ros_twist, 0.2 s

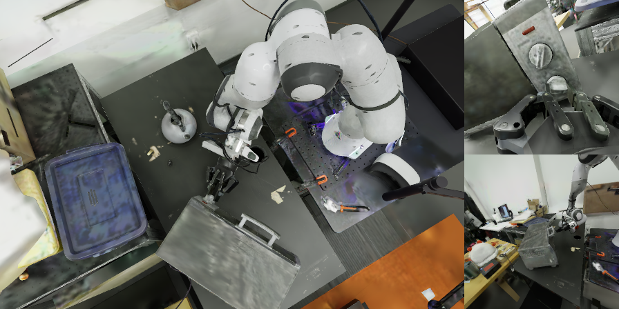R 518 -38 79, 79 55 -26, 39 -78 -49, 32. Camera 537 122 1187, -13 -23 -97, -87 50 0

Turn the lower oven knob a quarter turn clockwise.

twist: {linear: {x: 0.007, y: -0.013, z: -0.004}, angular: {x: 0.46, y: 0.29, z: -0.10}}
gripper: {position: 0.000}
